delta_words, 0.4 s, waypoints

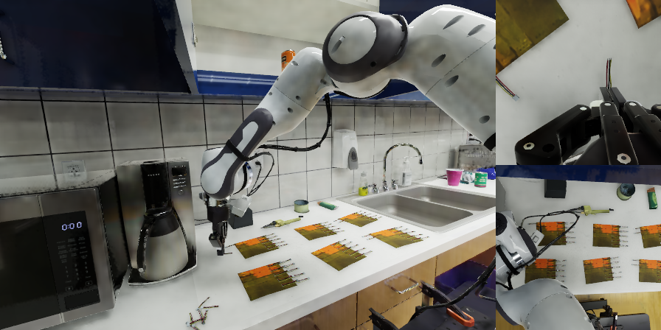R -111 371 629, -1 100 -1, -18 -2 -98, 5. Camera 424, -1 13 99, 100 5 0

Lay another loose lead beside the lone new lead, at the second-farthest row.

R right 11 down 7 away 64 tipaway 1 ccw 22 tipright 1 close 5
